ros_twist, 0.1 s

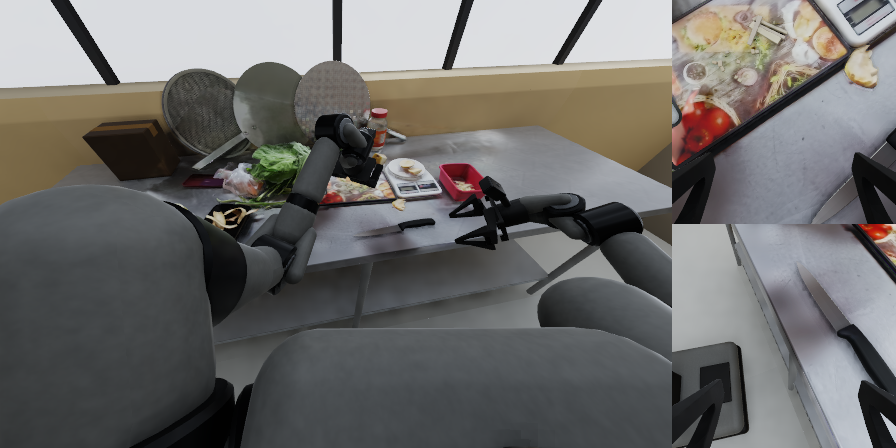R 434 -250 126, 17 80 -58, 98 -21 0, 89. L 607 -13 153, 51 -27 -82, -47 -88 0, 89. Base. Camera 64 60 523, 69 0 -72, -1 -100 0

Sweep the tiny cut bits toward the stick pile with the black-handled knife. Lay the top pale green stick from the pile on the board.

right_twist: {linear: {x: 0.000, y: 0.000, z: 0.000}, angular: {x: 0.00, y: 0.00, z: 0.00}}
right_gripper: {position: 0.089}
left_twist: {linear: {x: 0.000, y: 0.000, z: 0.000}, angular: {x: 0.00, y: 0.00, z: 0.00}}
left_gripper: {position: 0.089}
cmd_vel: {linear: {x: 0.043, y: 0.028}, angular: {z: -0.02}}
